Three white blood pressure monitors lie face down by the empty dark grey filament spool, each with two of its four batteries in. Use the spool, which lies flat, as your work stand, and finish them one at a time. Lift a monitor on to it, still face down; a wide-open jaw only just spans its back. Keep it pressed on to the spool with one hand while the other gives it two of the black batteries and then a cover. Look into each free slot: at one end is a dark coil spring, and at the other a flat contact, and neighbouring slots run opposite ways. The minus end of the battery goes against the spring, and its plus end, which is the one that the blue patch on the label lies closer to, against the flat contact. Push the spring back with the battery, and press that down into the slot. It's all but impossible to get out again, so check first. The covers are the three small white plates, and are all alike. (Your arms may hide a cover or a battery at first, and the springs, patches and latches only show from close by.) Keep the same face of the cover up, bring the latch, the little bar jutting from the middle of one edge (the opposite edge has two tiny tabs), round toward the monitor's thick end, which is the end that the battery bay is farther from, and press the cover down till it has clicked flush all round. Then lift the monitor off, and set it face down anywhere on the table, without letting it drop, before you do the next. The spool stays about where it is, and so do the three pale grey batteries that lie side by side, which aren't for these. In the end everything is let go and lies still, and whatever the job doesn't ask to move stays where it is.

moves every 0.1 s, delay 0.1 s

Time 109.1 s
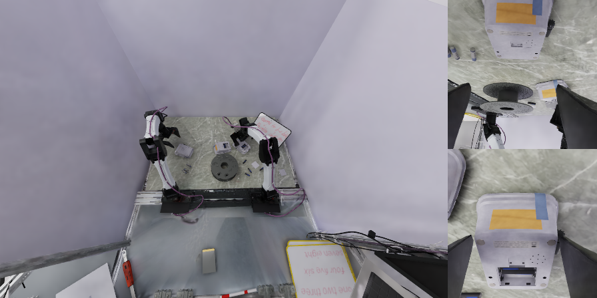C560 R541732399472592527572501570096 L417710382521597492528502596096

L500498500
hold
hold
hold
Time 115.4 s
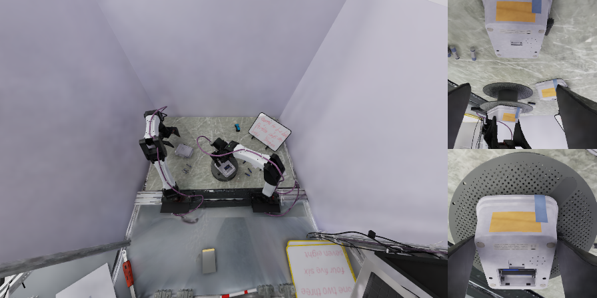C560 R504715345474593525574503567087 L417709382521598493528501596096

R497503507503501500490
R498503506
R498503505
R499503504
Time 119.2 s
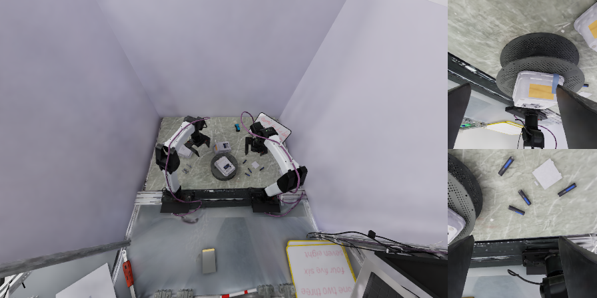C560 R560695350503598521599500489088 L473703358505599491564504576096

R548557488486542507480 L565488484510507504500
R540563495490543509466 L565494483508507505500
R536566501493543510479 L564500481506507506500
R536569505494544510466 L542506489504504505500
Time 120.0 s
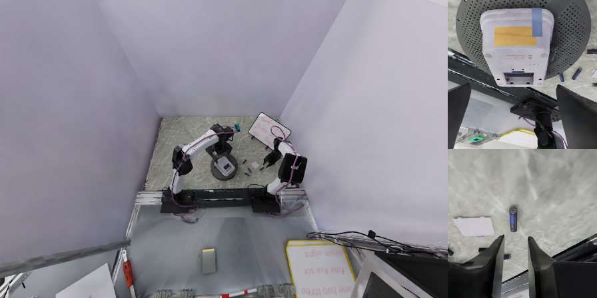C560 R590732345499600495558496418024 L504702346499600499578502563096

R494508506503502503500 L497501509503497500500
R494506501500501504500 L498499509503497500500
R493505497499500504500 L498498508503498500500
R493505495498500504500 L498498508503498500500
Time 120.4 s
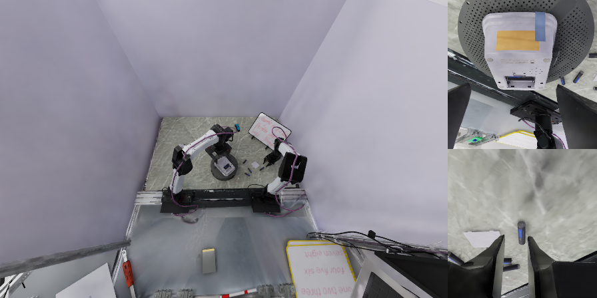C560 R591734348499600500554500416024 L503703346498600498577503564096

R493504494497500504500 L498498509503498500500
R493503493497500504500 L498498508503498500500
R493503493497500504500 L499498506503498499500
R493503493497500504500 L501498503
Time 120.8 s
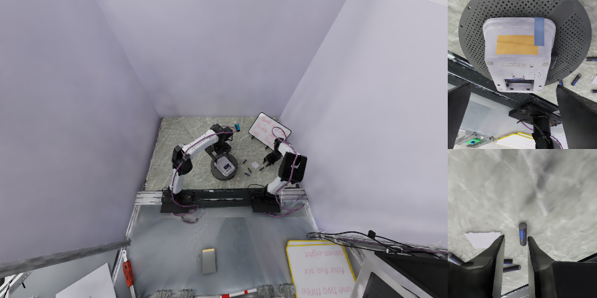C560 R590734349498600500554501416024 L503704347497600500576503565096

R495502494498500503500 L502498501
R497501496 L500498499
R499500498 L499498498
L499498498
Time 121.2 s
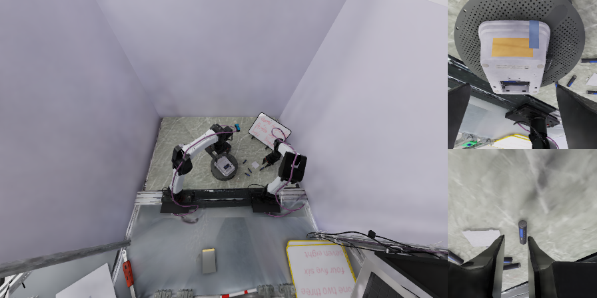C560 R589735347496600498554501416024 L503704348498600501575501566096

L499497498
L500497499
L500497499
hold
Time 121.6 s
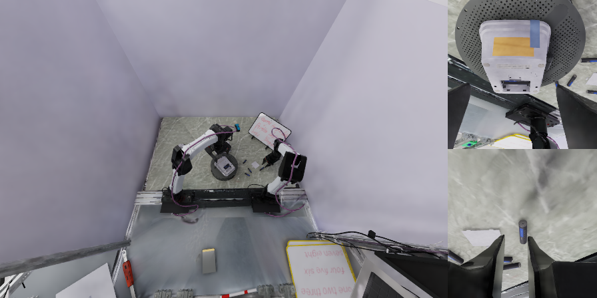C560 R589735347495600498554501416024 L503703348498600502575500566096

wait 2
R500500498498499501500 L501504498494500496500
R500500497497499503500 L501507498489499491500
R500500496496499504500 L502510497484499487500
R500501496496498506500 L503512496481499484500
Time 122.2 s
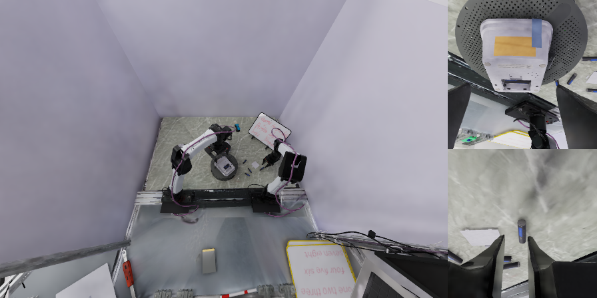C560 R589736347495600497554500416024 L502704348501600497574502567096

R501499498497499506500 L506513496486501486500
R502498500498499506500 L509515494491503489500
R502497503499499505500 L509514495496504492500
R502500504500498503500 L509513496498504494500
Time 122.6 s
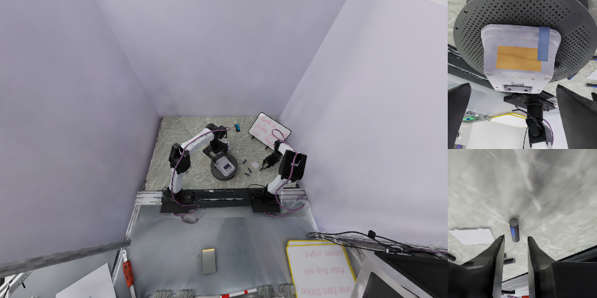C560 R588737344490599492555498416024 L501709348509598485572504570096

R503503505 L508510498499503495500
R503505505 L507508499500503496500
R503506506 L506507498499502496500
R503507506 L505507498499502496500
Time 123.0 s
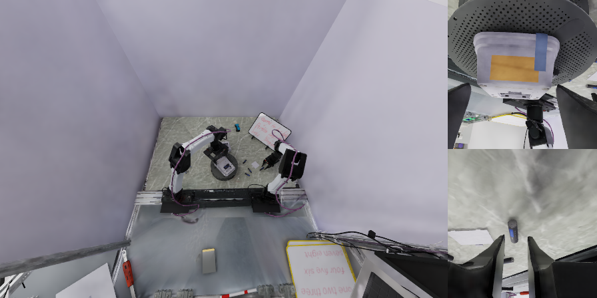C560 R588738344488599490556498417024 L502713348511598485572502569096

R503509506 L504508497499502497500
R503507506 L504505497499502497500
R503507504 L504503498499502497500
R502506504 L504502498499503497500
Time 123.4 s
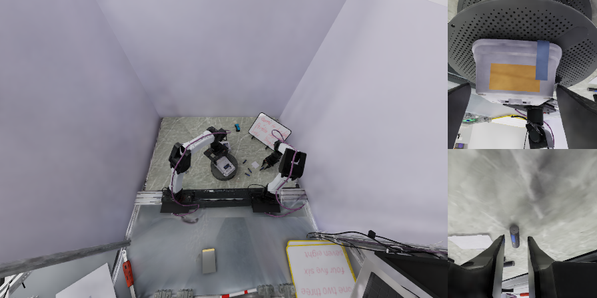C560 R588739344488599490556498417024 L502715348511598484572503569096

R502505503 L504501498499502497500
R502505503 L503501497499502497500
R502504502 L503501496499502497500
R502503502 L503500496499502498500
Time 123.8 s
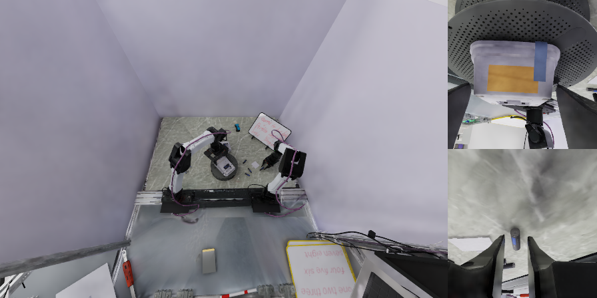C560 R588740345488599491556499417024 L502716348512598485572502569096

R502503502 L503499497499502498500
R502503502 L503498497499502498500
R502503502 L503499498499502498500
R501502501 L502499498
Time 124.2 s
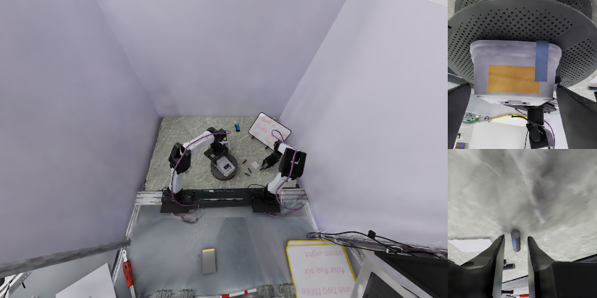C560 R589740345488599491556499417024 L502716347513598484573502569096

hold
hold
hold
hold
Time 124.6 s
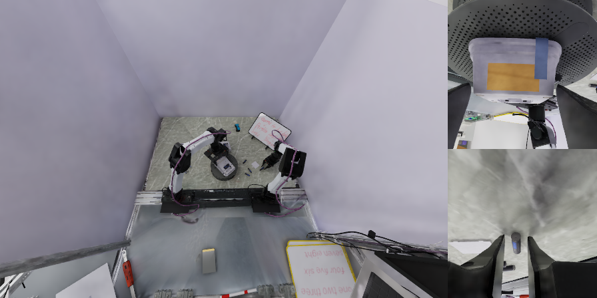C560 R589741345488599492556500417024 L503715347514598483574501568096

R501500501 L500500500500500500460
R502500501 L500500501500500500460
R502500501 L497505501500500502460
R502500502 L495510501500500504460
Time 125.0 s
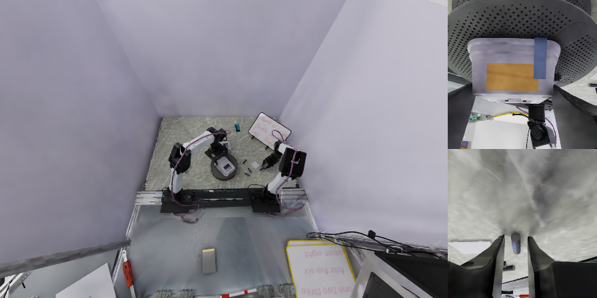C560 R589741345488599492556500417024 L503715347514598484574501568084

R501500502 L493515501500500506460
R501499502 L490520501499500508460
R501499502 L488523501499500510490
R501499502 L486526501499500511490
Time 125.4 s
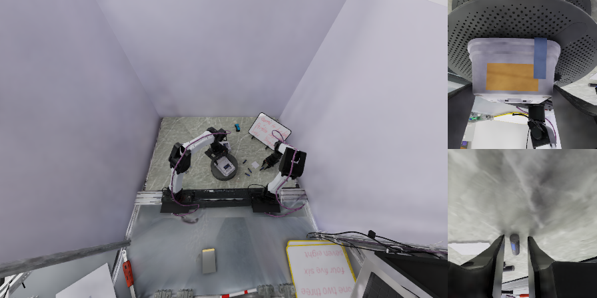C560 R589741345488599491556500417024 L503715347514598484574501568084

R501499502 L485529501499501512490
R501499502 L485529501499500512490
R501499502 L484531501499500513490
R501499502 L482534502499500514490
R501499502 L481537502498500515490
R501499502 L480538502498500516490
R501499502 L480538502498500516490
R501499502 L480538502498500515490
L480538502498500515490
L480538502498501515490
L481538501498501516490
L481538501498501516490
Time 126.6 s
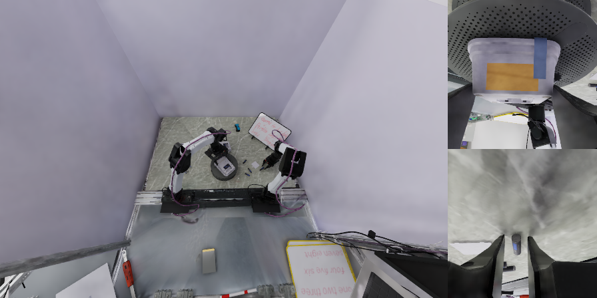C560 R589741346488599492556500417024 L503715347514598484574501568084

L481538501498501515490
L480538502499500515490
R499500500500501500476 L480538502499500515490
R499500500500500500476 L480538501498501516490
R499500499500500500485 L480538502498501516490
R499500499500500500491 L480538502498501516490
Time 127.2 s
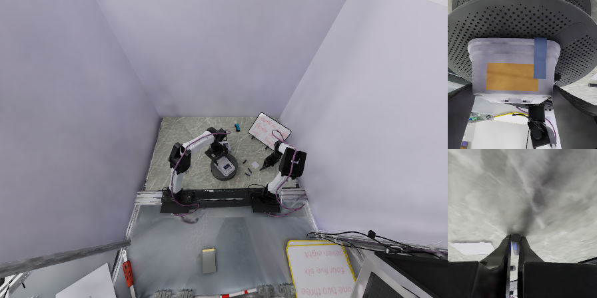C560 R589741346488599492556500417009 L503715347514598484574500568084

R500500500500500500491 L480538502498500515490
R500500500500500500491 L481538502499501515490
R500499500 L481538502499501515490
L481538501498501516490
R494475499502500499491 L480538502498500516490
R488451498504500499491 L480538502498500516490
R474431496508499498491 L480538502498500515490
R462421494512499497491 L480538502498501515490
R450426487511499497491 L481538502498501515490
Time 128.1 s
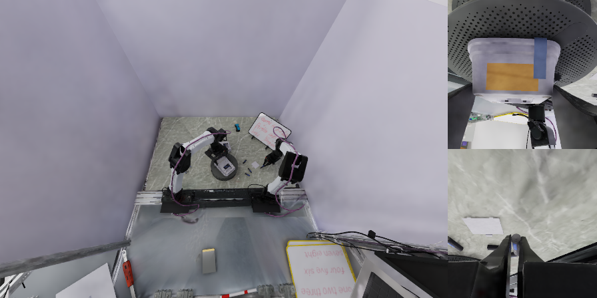C560 R587729347490600500557505418009 L503715347514598484574500568084

R445434482509500498491 L481538501498501516490
R439448481508501498491 L481538501498501516490
R434459482509503498491 L481538501498501516490
R429476482509504497491 L480538502498500515490
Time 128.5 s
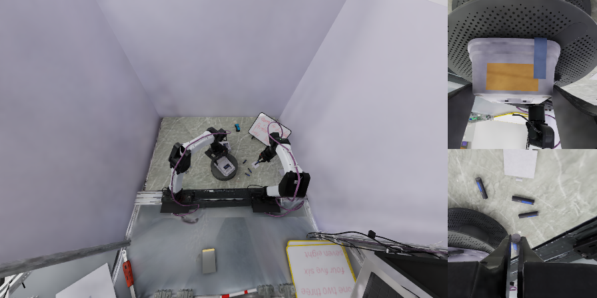C560 R569708344491599514564517425009 L503715347514598484574500568084

R429488485509507496491 L480538503499500515490
R429496489510509496491 L480538502498500515490
R430500494512510496491 L481538501498501516490
R429500500515511497491 L481538501498501516490
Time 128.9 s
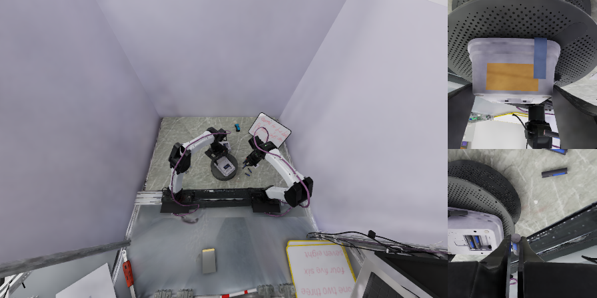C560 R544704335492598519569519430009 L503715347514598484574500568084

R427500505517511498491 L481538501498501516490
R449502511515512499491 L480538502498500515490
R473505515512512501491 L480538503499500515490
R494505517509511501491 L480538502498500515490
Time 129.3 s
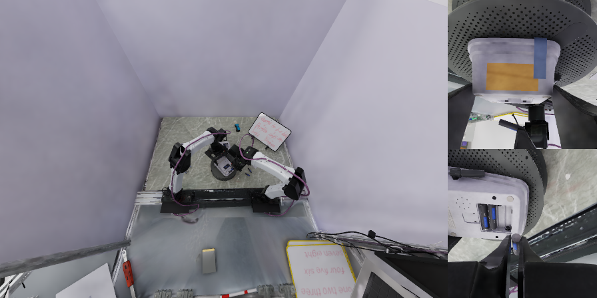C560 R524706330496596527570523432010 L503715347514598484574500568084

R501504515507509501491 L481538501498501516490
R503505511505506499491 L481538501498501516490
R505506508504504499491 L481538501498501516490
R505505507504504498491 L480538502498500515490
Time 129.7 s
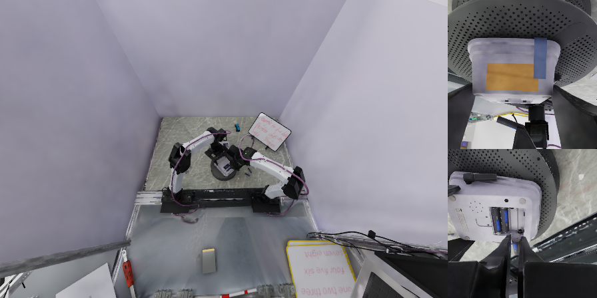C560 R522706333495595531565527429010 L503715347514598484574500568084

R505505507504503498491 L480538503499500515490
R505504507504503498491 L480538502498500515490
R505504506503503498491 L481538501498501516490
R504503505503503498491 L481538501498501516490
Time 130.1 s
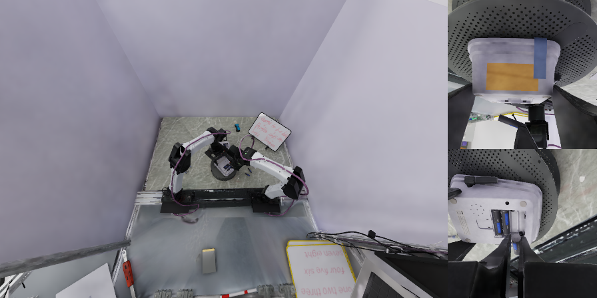C560 R522707333496595532565527429010 L503715347514598484574500568084

R503502504502502499491 L481538501498501516490
R502501503 L480538502498500515490
L480538503499500515490
L480538502499500515490
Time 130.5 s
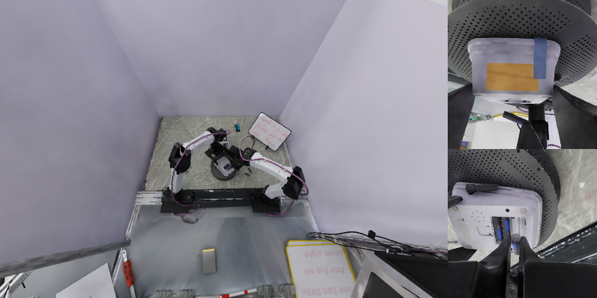C560 R523708335498594534563528428010 L503715347514598484574500568084

L481538501498501516490
L480538502498501516490
L480538502498500516490
L480538502498500515490
L481538502499501515490
L481538502498501515490
L481538501498501516490
L480538502498501516490
L480538501498501516490
L480538502498500515490
L481538502499501515490
L481538502498501515490
R501503502499499499491 L481538501498501516490
R502507505499499497491 L480538502498500516490
R502507505499499497491 L480538502498501516490
R500509503498498497491 L480538502498500515490
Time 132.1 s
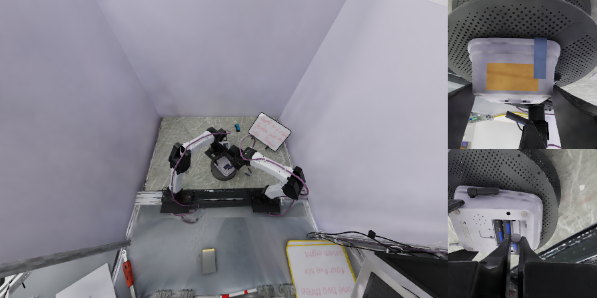C560 R524708336498594535563528427010 L503715347514598484574500568084

R499511502497498497491 L481538502498501515490
R498512501497498496491 L481538502498501515490
R498512501497499496491 L481538501498501516490
R498512500497499497491 L481538501498501516490
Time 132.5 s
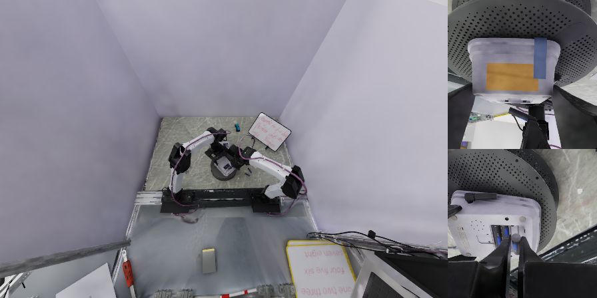C560 R524710336500594533564526427010 L503715347514598484574500568084

R497511500497499497491 L481538501498501516490
R497510499498498497491 L480538502498500515490
R497511499498499497491 L480538503499500515490
R497510499498498497491 L480538503498500515490
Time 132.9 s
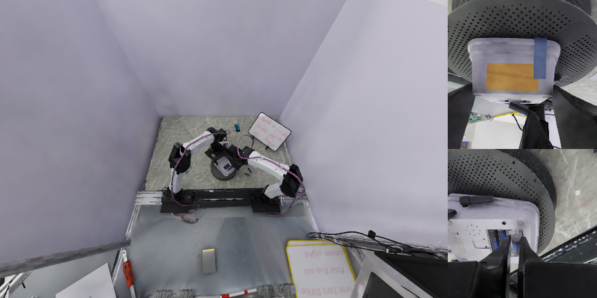C560 R524712336502595532564523427010 L503715347514598484574500568084

R497509498498499498491 L481538501498501516490
R497508498498499498491 L481538501498501516490
R497507498498499498491 L481538501498501516490
R497507498498498498491 L480538502498500515490
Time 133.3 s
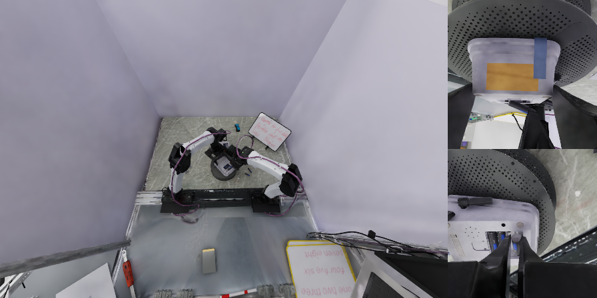C560 R524712336503595531564522427010 L503715347514598484574500568084

R497507498498498498491 L480538503499500515490
R498505499 L480538502498500515490
R498502499 L481538501498501516490
R498500499 L481538501498501516490
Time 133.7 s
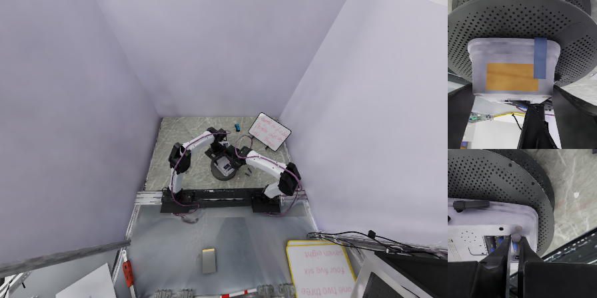C560 R524714336505595530565520426010 L503715347514598484574500568084

L481538501498501516490
L480538502498500515490
L480538503498500515490
L480538502498500515490
L481538501498501516490
L481538501498501516490
R498500498 L481538501498501516490
R496501496 L480538502498500515490
R494501495 L485538508501500513490
R494501495 L488538512502499512490
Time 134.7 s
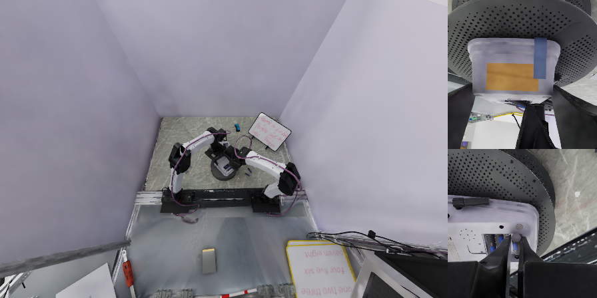C560 R523714336504595530566520428010 L503715347514598484574500568084

R496500496500502500491 L490538512503499512490
R495500495499502502491 L492538515504499511490
R493500494498502504491 L494537517505499510490
R491500493496502505491 L496537520506498509490
